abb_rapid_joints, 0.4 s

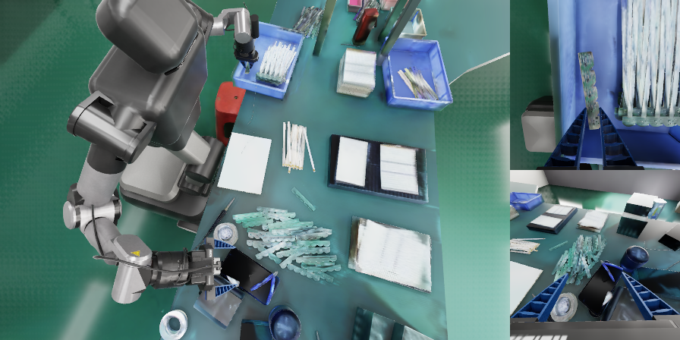R joints 19 -37 -44 -118 96 -70 49, 335 -415 254, 75 30 -59, 39 -92 2, 101. L joints 35 31 33 -118 38 88 18, 74 526 74, -1 22 -98, 100 5 0, 22. Camera 404 -400 1038, -11 36 -93, 95 30 0
T_ROB_R: MoveAbsJ [18.6,-37.5,-44.5,-118.4,96.3,-69.9,49.3], vmax, fine, tool0;
T_ROB_R: g_MoveTo 101.0;
T_ROB_L: MoveAbsJ [34.9,31.5,32.6,-118.4,37.7,88.1,18.1], vmax, fine, tool0;
T_ROB_L: g_MoveTo 22.3;

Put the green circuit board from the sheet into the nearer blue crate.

T_ROB_L: MoveAbsJ [33.5,30.1,29.8,-114.4,35.3,84.3,19.0], vmax, fine, tool0;
T_ROB_L: g_MoveTo 0.0;
